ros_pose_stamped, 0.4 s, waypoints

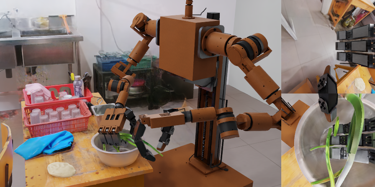R 419 34 90, -61 -5 -79, -77 26 58, 20, tips -135 -59 125, -121 -84 122, -91 -105 123, -63 -122 102. L 532 444 267, -9 23 -97, 94 35 -1, 37, tips -134 62 126, -134 107 126, -108 131 124, -83 155 113. Base. Camera 1180 1359 913, -50 -79 -34, -85 53 0
right_pose: {position: {x: 0.4189, y: 0.0339, z: 0.0905}, orientation: {x: 0.581, y: -0.747, z: -0.178, w: 0.269}}
right_gripper: {position: 0.0195}
right_thumb: {thumb_x: -0.1348, thumb_y: -0.0589, thumb_z: 0.1248}
right_index: {index_x: -0.1211, index_y: -0.0836, index_z: 0.1218}
right_middle: {middle_x: -0.0911, middle_y: -0.1049, middle_z: 0.1227}
right_ring: {ring_x: -0.0634, ring_y: -0.1219, ring_z: 0.1018}
left_pose: {position: {x: 0.5325, y: 0.4438, z: 0.2671}, orientation: {x: -0.567, y: -0.814, z: -0.068, w: 0.104}}
left_gripper: {position: 0.0371}
left_thumb: {thumb_x: -0.1341, thumb_y: 0.0624, thumb_z: 0.1260}
left_index: {index_x: -0.1343, index_y: 0.1066, index_z: 0.1256}
left_middle: {middle_x: -0.1077, middle_y: 0.1306, middle_z: 0.1244}
left_ring: {ring_x: -0.0834, ring_y: 0.1547, ring_z: 0.1131}
base: {forward: 0.0000, left: 0.0000, turn_left: 0.000}

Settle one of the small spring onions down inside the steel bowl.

right_pose: {position: {x: 0.4098, y: 0.0231, z: 0.0945}, orientation: {x: 0.599, y: -0.749, z: -0.143, w: 0.245}}
right_gripper: {position: 0.0426}
right_thumb: {thumb_x: -0.1339, thumb_y: -0.0539, thumb_z: 0.1300}
right_index: {index_x: -0.1415, index_y: -0.1012, index_z: 0.1298}
right_middle: {middle_x: -0.1163, middle_y: -0.1274, middle_z: 0.1295}
right_ring: {ring_x: -0.0835, ring_y: -0.1432, ring_z: 0.1160}
left_pose: {position: {x: 0.5327, y: 0.4440, z: 0.2682}, orientation: {x: -0.567, y: -0.814, z: -0.068, w: 0.104}}
left_gripper: {position: 0.0360}
left_thumb: {thumb_x: -0.1341, thumb_y: 0.0626, thumb_z: 0.1258}
left_index: {index_x: -0.1349, index_y: 0.1072, index_z: 0.1256}
left_middle: {middle_x: -0.1084, middle_y: 0.1313, middle_z: 0.1245}
left_ring: {ring_x: -0.0840, ring_y: 0.1554, ring_z: 0.1131}
base: {forward: 0.0000, left: 0.0000, turn_left: 0.001}
